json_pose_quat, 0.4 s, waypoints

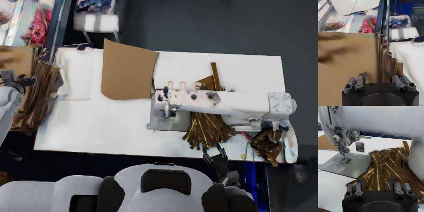R 248 -213 84, 85 30 -43, 33 -94 1, 56. L 514 653 178, 67 23 -71, 15 -97 -18, 47. Camera 58 11 1176, 31 2 -95, 5 -100 0
{"right": {"position": [0.248, -0.213, 0.084], "rotation": [0.086, -0.834, -0.145, -0.525], "gripper": 0.056}, "left": {"position": [0.514, 0.653, 0.178], "rotation": [0.110, -0.923, -0.035, -0.367], "gripper": 0.047}}

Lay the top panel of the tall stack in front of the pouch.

{"right": {"position": [0.218, -0.222, 0.046], "rotation": [0.106, -0.853, -0.188, -0.475]}, "left": {"position": [0.515, 0.653, 0.174], "rotation": [0.111, -0.923, -0.036, -0.368], "gripper": 0.000}}
